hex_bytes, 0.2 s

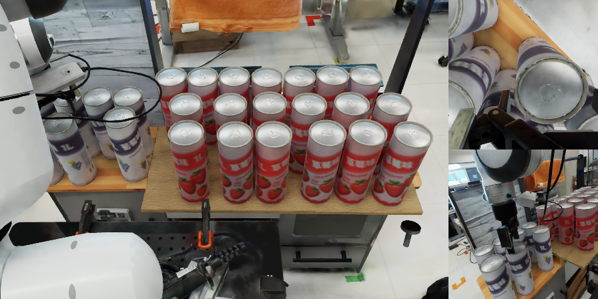R -445 683 720, 0 100 0, -73 0 -68, 88. Camera 908, -3 75 67, 100 4 0

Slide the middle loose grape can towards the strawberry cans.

7FC7FC842800800800000
